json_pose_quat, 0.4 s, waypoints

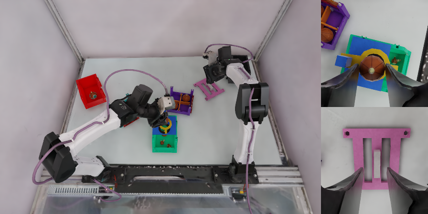R 513 -241 81, 49 28 -83, 51 -86 1, 36. L 213 21 190, 18 -76 -62, -97 -23 0, 39. Camera -174 13 968, 50 3 -87, 1 -100 -3
{"right": {"position": [0.513, -0.241, 0.081], "rotation": [0.072, -0.921, -0.256, -0.284], "gripper": 0.036}, "left": {"position": [0.213, 0.021, 0.190], "rotation": [0.272, 0.707, -0.557, 0.341], "gripper": 0.039}}

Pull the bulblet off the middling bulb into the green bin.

{"right": {"position": [0.504, -0.248, 0.087], "rotation": [0.071, -0.927, -0.252, -0.267], "gripper": 0.035}, "left": {"gripper": 0.000}}
